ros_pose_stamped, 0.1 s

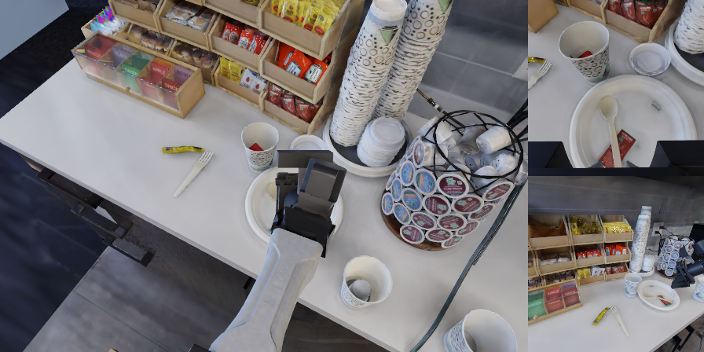R 462 119 111, 57 46 -68, 56 -83 -9, 25. Camera 150 -8 769, 46 28 -85, 51 -86 0
pose: {position: {x: 0.4618, y: 0.1190, z: 0.1107}, orientation: {x: -0.883, y: -0.251, z: -0.366, w: 0.155}}
gripper: {position: 0.0255}

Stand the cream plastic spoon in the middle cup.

pose: {position: {x: 0.4697, y: 0.1318, z: 0.0948}, orientation: {x: -0.838, y: -0.300, z: -0.422, w: 0.169}}
gripper: {position: 0.0264}
